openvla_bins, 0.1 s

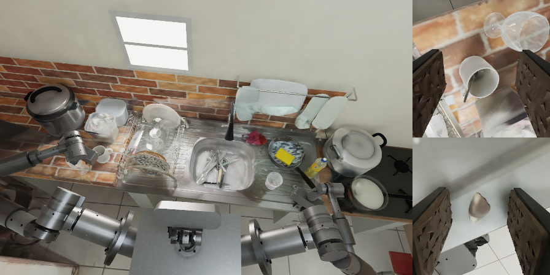R 514 385 1307, -2 52 85, 83 49 -28, 35. L -582 99 1103, -33 35 87, -85 -51 -12, 43. Camera 1328, 3 -51 -86

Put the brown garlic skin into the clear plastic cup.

128 129 130 128 128 128 113 128 128 128 128 128 128 144
